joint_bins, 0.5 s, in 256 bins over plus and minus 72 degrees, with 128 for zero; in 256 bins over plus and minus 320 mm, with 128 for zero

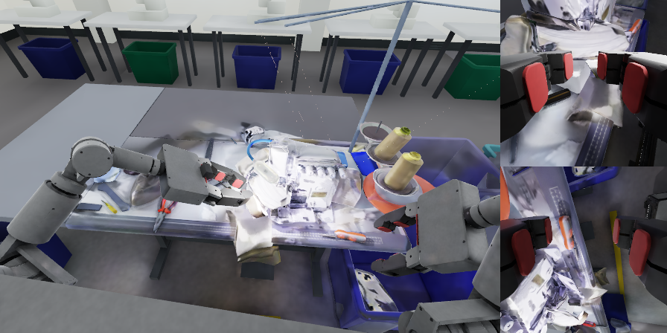R joints 139 -107 88 104 -5 -137 -72, 518 -337 109, 25 18 -95, -96 20 -21, 106. L joints -111 -79 116 -106 -46 73 27, 642 94 149, 36 -71 -61, -90 -43 -3, 46. Torso joints 578. Base. Head 8 45. Camera 134 7 774, 70 9 -71, 14 -99 1

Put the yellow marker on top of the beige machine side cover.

128 128 128 128 128 128 128 255 106 144 126 125 118 161 109 255 128 128 128 128 128 128
